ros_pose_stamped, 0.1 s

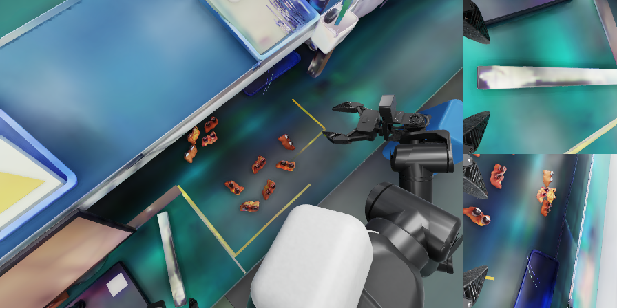R 274 -441 212, 76 31 -57, 39 -92 1, 92. L 155 330 72, 34 -16 -93, -42 -91 0, 92. Camera 214 40 1007, 22 -19 -96, -65 -76 0
right_pose: {position: {x: 0.2744, y: -0.4410, z: 0.2124}, orientation: {x: -0.868, y: -0.176, z: -0.456, w: 0.088}}
right_gripper: {position: 0.0924}
left_pose: {position: {x: 0.1549, y: 0.3303, z: 0.0717}, orientation: {x: 0.959, y: -0.209, z: 0.187, w: 0.042}}
left_gripper: {position: 0.0924}

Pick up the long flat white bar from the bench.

left_pose: {position: {x: 0.1645, y: 0.3257, z: 0.0441}, orientation: {x: 0.960, y: -0.205, z: 0.187, w: 0.042}}
left_gripper: {position: 0.0741}
